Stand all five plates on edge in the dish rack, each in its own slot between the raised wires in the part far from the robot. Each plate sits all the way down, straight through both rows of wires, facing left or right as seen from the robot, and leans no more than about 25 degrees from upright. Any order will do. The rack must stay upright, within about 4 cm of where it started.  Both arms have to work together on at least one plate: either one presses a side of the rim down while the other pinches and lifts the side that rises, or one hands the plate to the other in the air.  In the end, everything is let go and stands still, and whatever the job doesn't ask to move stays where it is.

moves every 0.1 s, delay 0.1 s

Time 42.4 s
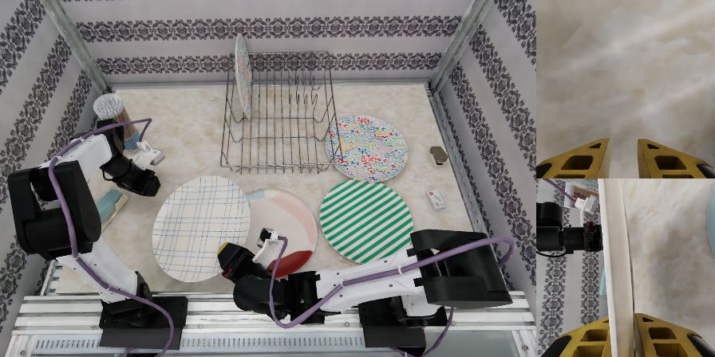C560 R472673309437534570543590494006 L416700358522597507590482461017

R523464518512506489494 L513497490496494487500
R522459523512507491494 L516499488495494487509
R523456527512507492494 L519500486494494487509
R526450531513508491494 L521499485493494486505
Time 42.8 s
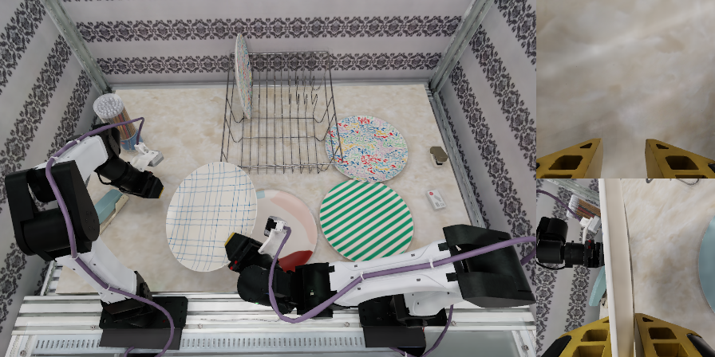C560 R477666314443536574556583502006 L419700355534594505589470465026

R523453526511507494494 L517498488495494488500
R524453524511508493494 L518497489495494488508
R527456525510508492494 L520497488495494488508
R531454528511509490494 L523496487495493487505
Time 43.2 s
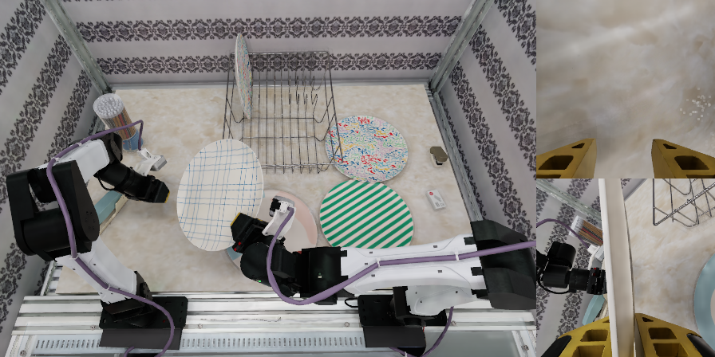C560 R481657322450535579564577507006 L424700351543590502586459470034

R529458524510509493494 L520495489496494489500
R531457524510509492494 L522493491496495489507
R533458524509509491494 L523490493497495489507
R538456528509510489494 L526490491497495488500
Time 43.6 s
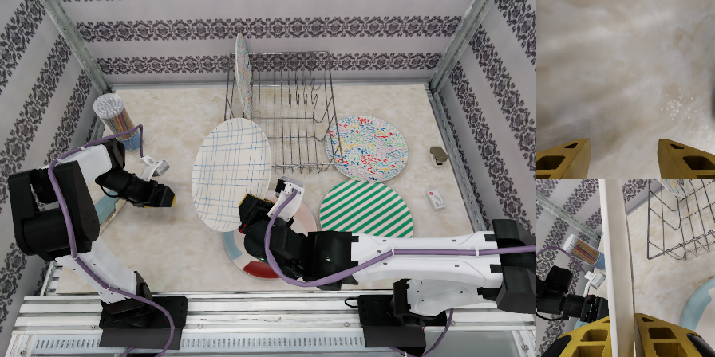C560 R488649330459534585574567508006 L429701347553585499582448477043

R534459523509509492494 L523491492498495490500
R536460522508509491494 L522489494499495491500
R537462523508510490494 L522487496500495491500
R541460527508511488494 L524486496500495490500
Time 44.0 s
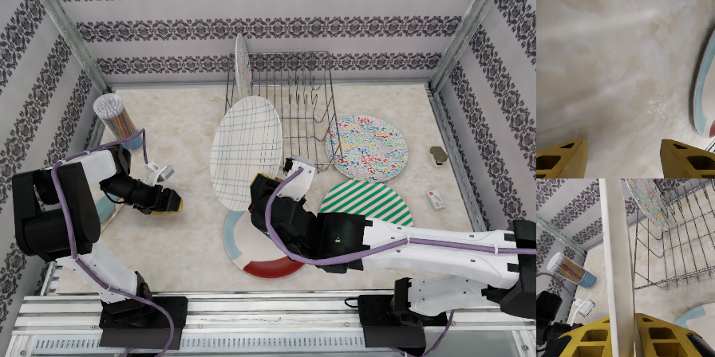C560 R494643337468534588581558507006 L434701343560580496579441483043

R534464518507509492494 L519488500501496492500
R535465518507508491494 L519488501502496492500
R537466520507508489494 L520488500502496491500
R539465524507509488494 L521489498502496491500
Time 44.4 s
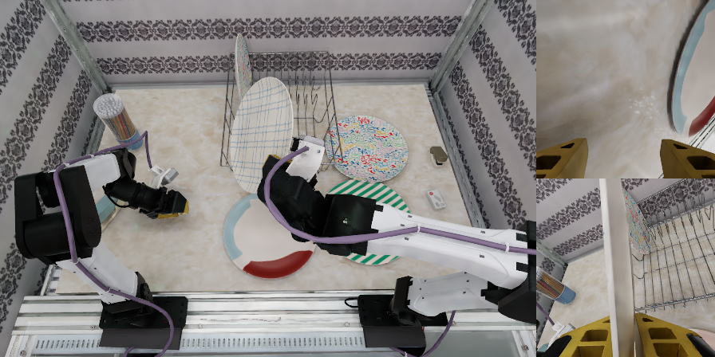C560 R503637346479535591589545503006 L440700340566575495574434489043

R541465526507509487494 L522488498501496490500
R540467525507509485494 L522488499502496489500
R536472521506508486494 L520488501502496490500
R535479523505508484494 L520488500502496490500
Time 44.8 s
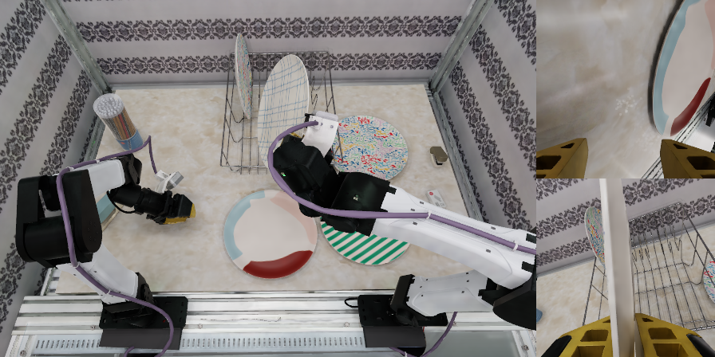C560 R512632355491534594594533497006 L445699337572570494569428493043

R535485525504508482494 L521488500502496490500
R530488521503507484494 L519489500502496491500
R526494520503507485494 L518490500502496491500
R522496517503506487494 L516490502502497491500
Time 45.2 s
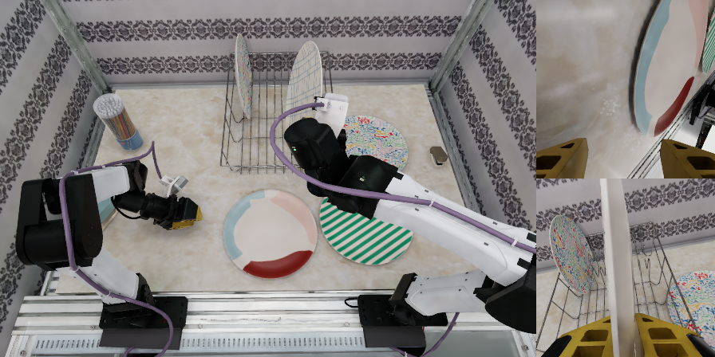C560 R521632363503534594598515491006 L450699334577564494564423498043

R522497517504506489494 L515490502503497491500
R520497515504506491494 L513490503503498492500
R513494509505505495494 L510491504503498494500
R511497506505504496494 L509491505504498495500
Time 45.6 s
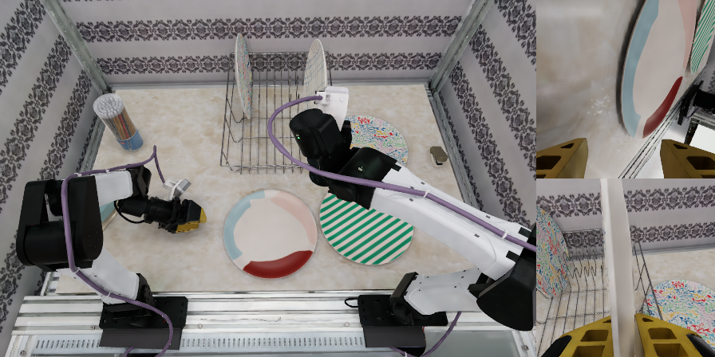C560 R527634368511535593599501488006 L453699333581559495559419501043

R510499505505505497494 L509492504504499495500
R512500506505506498494 L508492503504499496500
R512498506505506499494 L508492504504499496500
R512497505505506499494 L507492504504499496500
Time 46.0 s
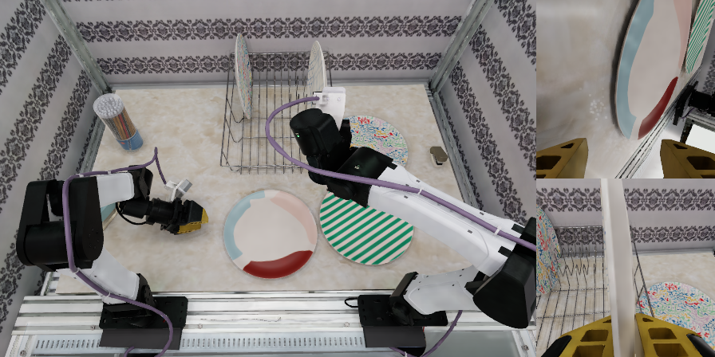C560 R528637370514535593599494487006 L454699332582557495557418503043

R512497504505506499494 L507492504504499496500
R512497504505506499494 L507492504504499496500
R511496503505506500494 L507492504504499496500
R510494501506505501494 L506491504504500497500
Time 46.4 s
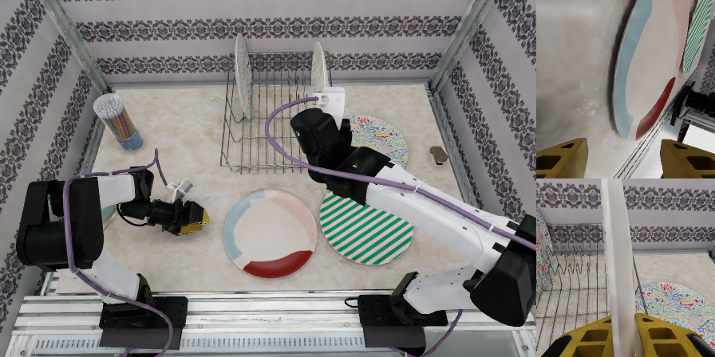C560 R529638372516535592599491486006 L455699332583556495556417503043

R508492500506505502494 L505491505505500497500
R508492499506505502494 L505491505505500498500
R508490499506505502494 L504491505505500498500
R508490499506505502494 L504491505505500498500
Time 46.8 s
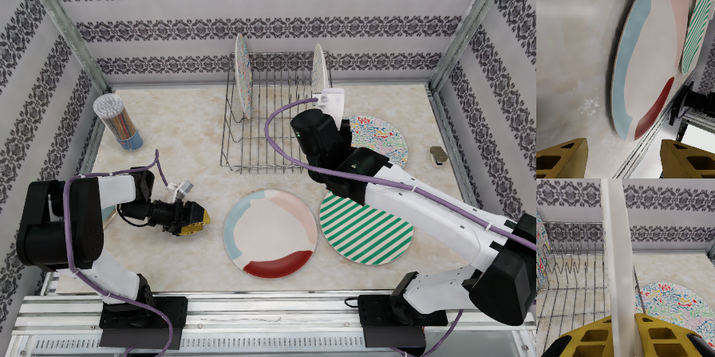C560 R530639372517534592598490486006 L455699332583555495555417503043

R507491499505504502494 L503493505504500498500
R505491499504503502494 L502496503
R503492498503501502494 L501499502
R502494498
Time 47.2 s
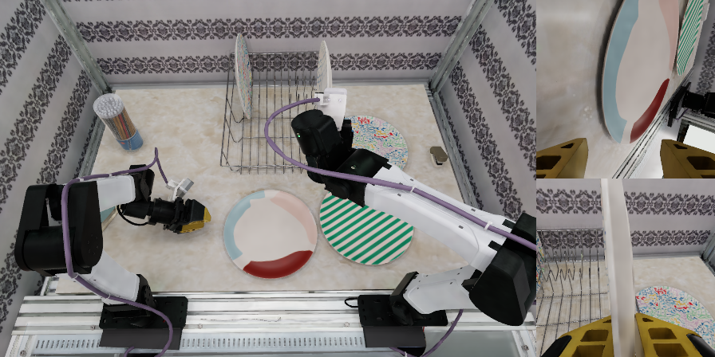C560 R531638373520531593598491482006 L456697333584554497554416500043

R501496498
R501496498
hold
hold
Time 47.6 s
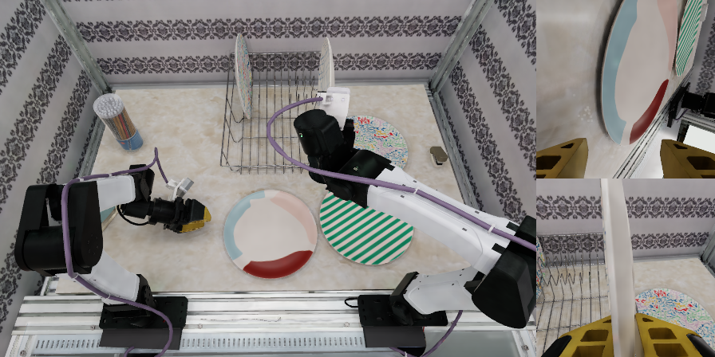C560 R532636372520529593598493481006 L456697333584554498554416500043

R499502500
R499502500
R499502500
R499502500
R499502500
R499502500
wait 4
R499502515501500501494
R500503530502499503494
R499504543504499504494
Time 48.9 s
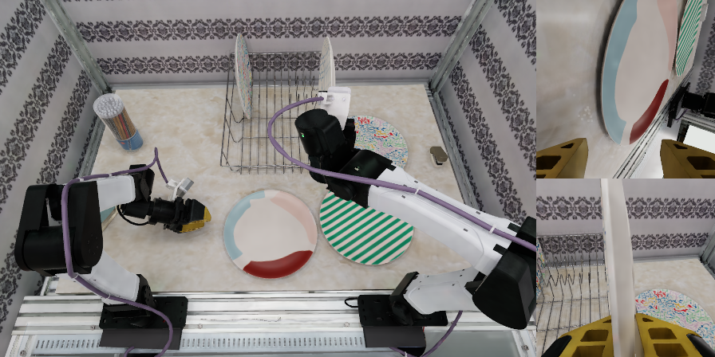C560 R533636373520529594598493481006 L456697333584554498554416500043

R495506550504497504494
R489504552505495505494
R487497553507494507494
R487488539508495507494
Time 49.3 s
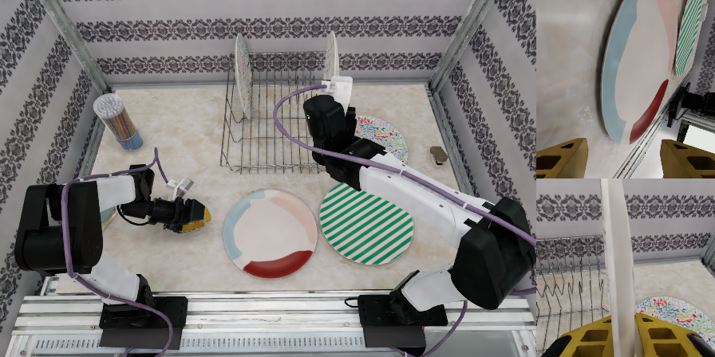C560 R536642386522529593597493479006 L456697333584554498554416500043

R488485539509495508494
R490486543509495508494
R493490552509495508494
R493493541507496506494
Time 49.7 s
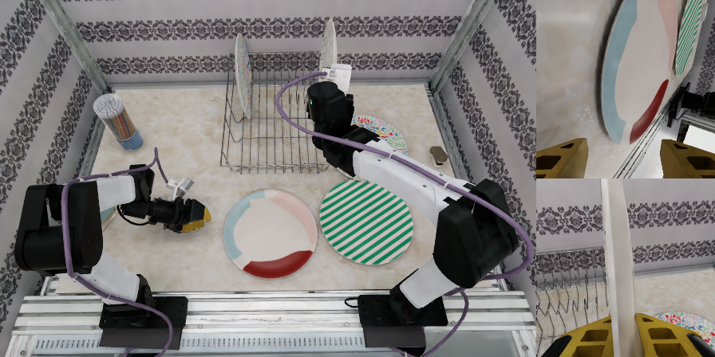C560 R536643397520526594598498480006 L456697333584554498554416500043

R494495539506495505494
R495495541506495504494
R498495549506495505494
R500495542506496504494
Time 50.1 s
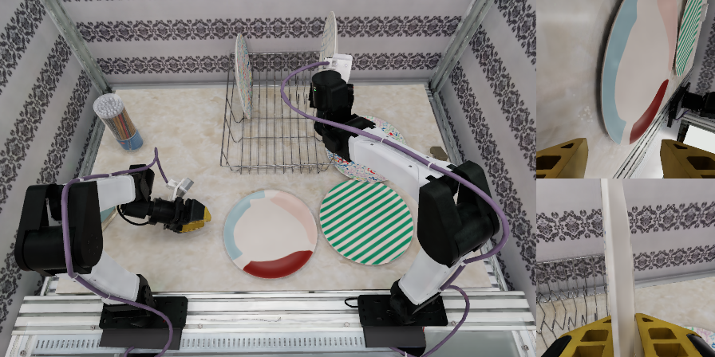C560 R538645408519526595598500480006 L456697333584554498554416500043

R495494528505496503494
R489490516505495503494
R487486512506495504494
R487486511506495504494
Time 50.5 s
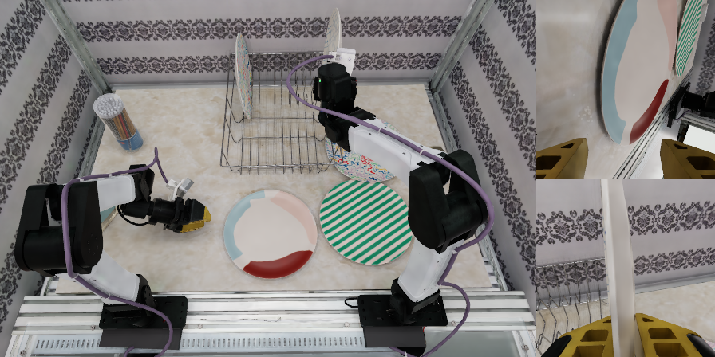C560 R541648414520526595598500479006 L456697333584554498554416500043

R487487510505496504494
R488488510505496503494
R490490509504497503494
R494495505503498502494
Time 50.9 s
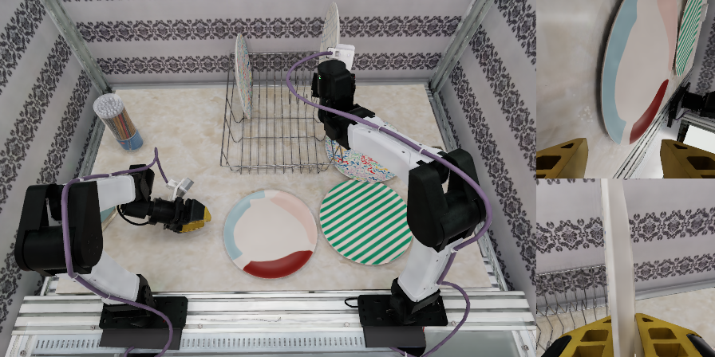C560 R539644416517523596598503482006 L456697333584554498554416500043

R495513506498499500494
R496529507495499498494
R495543508492500496494
R496550507490500496494
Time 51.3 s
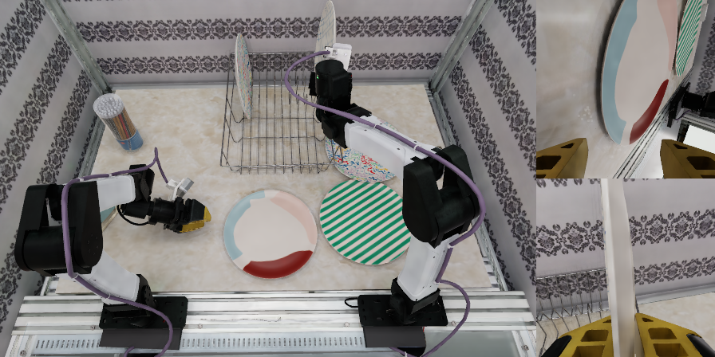C560 R537648418516524596599503483006 L456697333584554498554416500043

R498539504492500497494
R497537503493502500494
R494537502493503503494
R494539502493504504494
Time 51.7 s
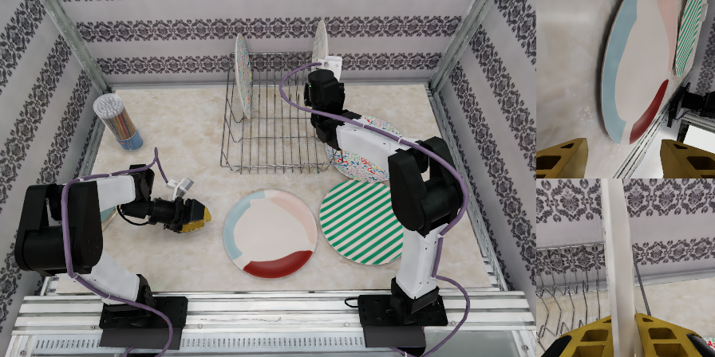C560 R536661421516531594599499484006 L456697333584554498554416500043

R495538500493505504494
R497532496494504502524
R498521495495503501524
R499512480495504500517
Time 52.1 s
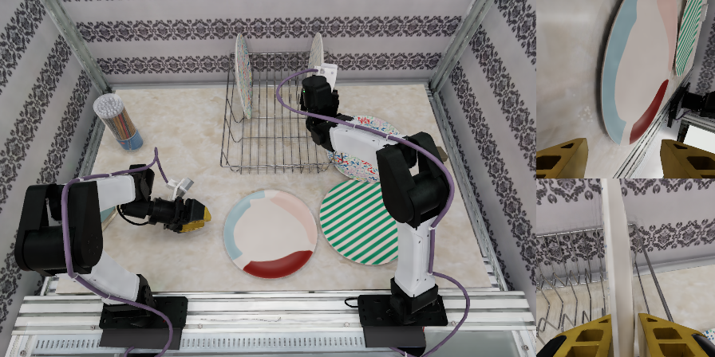C560 R534668423515533593598503483019 L456697333584554498554416500043

R498509465493504499500
R497505452492503499500
R500504456492503498500
R504505453490505500495
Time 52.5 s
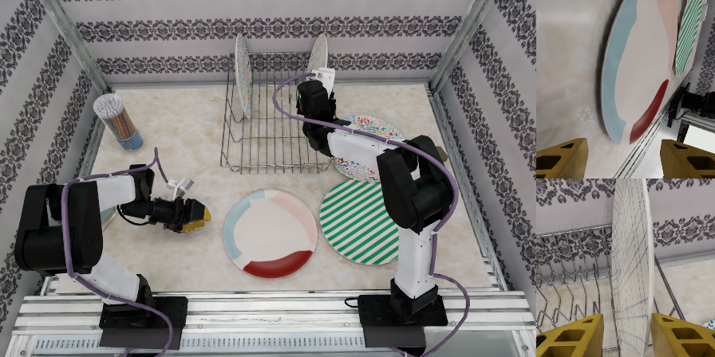C560 R530666417514533593598507483028 L456697333584554498554416500043

R509514449486507502495
R511526439481508502500
R512527446482507500500
R514527445481508501493
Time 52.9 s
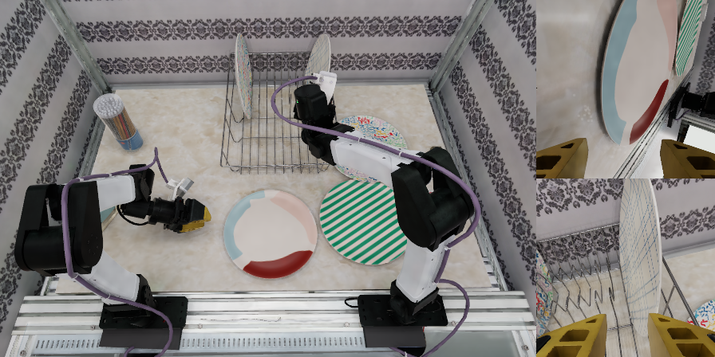C560 R527661407511536593597515482024 L456697333584554498554416500043

R517529442480508501493
R517530434478509502500
R517529441480508500500
R518530441480508500493
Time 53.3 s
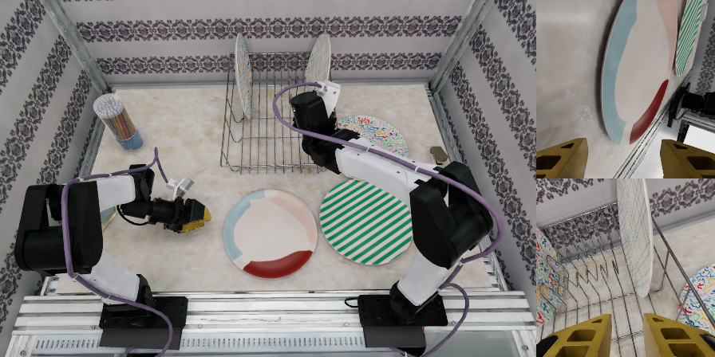C560 R525660394508545589594525478018 L456697333584554498554416500043

R521534438479509500493
R521536432478508500500
R520532440480507498500
R521535440480507498500
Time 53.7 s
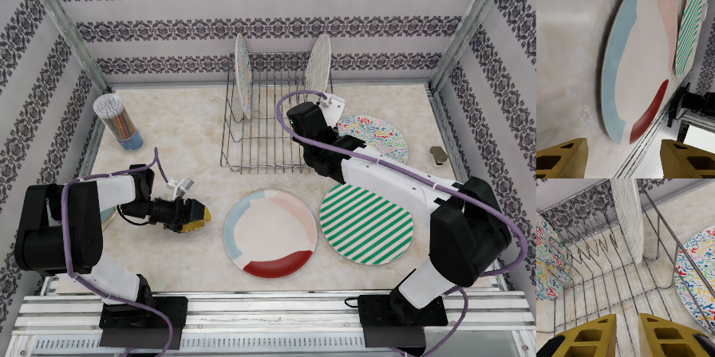C560 R525661384507553584591531473012 L456697333584554498554416500043

R521540438478507499500
R520545432476507499500
R520540440479506498500
R521543442479507497494
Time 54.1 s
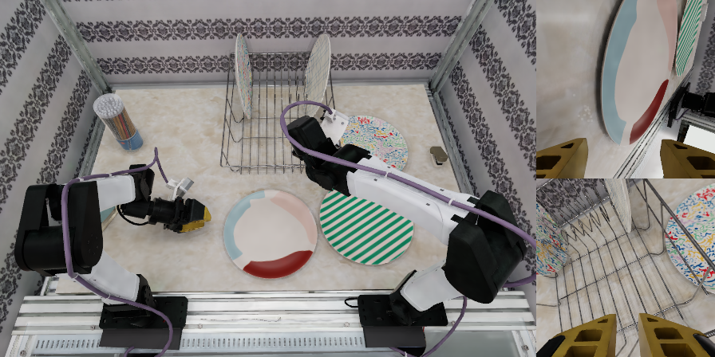C560 R524665372505561579587536467012 L456697333584554498554416500043

R522548441478507497494
R521552437476507498500
R523543447480506496500
R525535457483506494500
